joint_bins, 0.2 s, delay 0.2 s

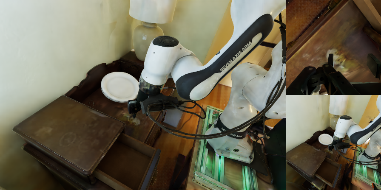R joints 26 -14 -1 -159 -12 152 78, 378 168 141, 15 -3 -99, 67 74 8, 60. Camera 225 557 604, 28 -71 -64, -89 -44 9

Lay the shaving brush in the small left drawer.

122 133 119 136 137 122 119 170
